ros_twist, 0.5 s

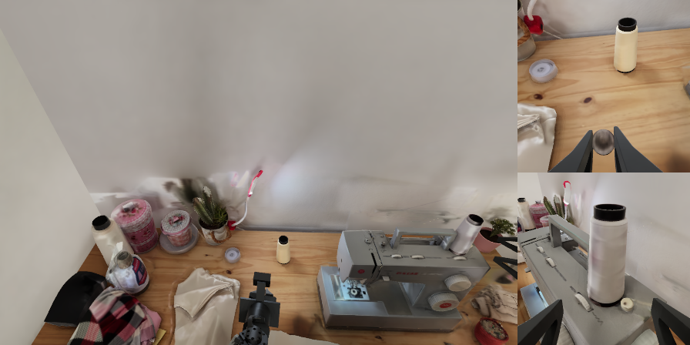R 535 -539 345, 63 76 -17, 77 -64 0, 71. L 522 46 154, 85 -12 -51, -14 -99 1, 17. Base. Camera 153 62 877, 79 0 -61, 1 -100 1

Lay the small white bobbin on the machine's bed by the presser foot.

right_twist: {linear: {x: 0.000, y: 0.001, z: 0.000}, angular: {x: 0.00, y: 0.00, z: 0.00}}
right_gripper: {position: 0.072}
left_twist: {linear: {x: -0.031, y: -0.116, z: -0.002}, angular: {x: -0.02, y: -0.01, z: -0.14}}
left_gripper: {position: 0.002}
cmd_vel: {linear: {x: 0.000, y: 0.000}, angular: {z: 0.000}}
